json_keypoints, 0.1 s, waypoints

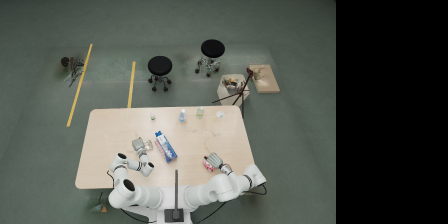R 255 -326 58, 0 0 -100, 69 73 0, 97, tips -28 76 134, -32 163 131, -37 89 85, -45 91 64, -61 91 54. L 380 226 62, 3 -10 -99, 95 33 0, 99, tips -5 74 136, 5 163 135, 16 87 86, 30 90 69, 48 90 62. Camera -90 31 1440, 50 -2 -87, -2 -100 0
{"right": {"points": [254.9, -326.4, 178.4, 214.4, -368.8, 58.4, 295.0, -283.6, 58.4], "thumb": [-28.1, 76.1, 133.7], "index": [-31.7, 163.4, 131.4], "middle": [-36.8, 89.4, 84.8], "ring": [-45.4, 91.5, 64.0], "little": [-61.3, 91.0, 54.2]}, "left": {"points": [377.0, 238.1, 181.2, 436.5, 245.8, 61.5, 324.3, 207.1, 62.1], "thumb": [-5.3, 73.9, 135.5], "index": [5.0, 162.8, 135.3], "middle": [16.0, 87.3, 86.0], "ring": [30.0, 89.8, 68.8], "little": [47.5, 89.5, 62.1]}}

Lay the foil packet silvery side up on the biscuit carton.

{"right": {"points": [254.4, -325.1, 179.2, 213.2, -370.8, 59.2, 296.7, -280.5, 59.2], "thumb": [-28.1, 76.7, 133.5], "index": [-31.8, 162.9, 131.6]}, "left": {"points": [381.9, 235.0, 180.1, 443.4, 243.8, 60.3, 326.8, 203.3, 61.1], "thumb": [-5.3, 75.1, 135.0], "index": [5.1, 162.2, 135.5]}}
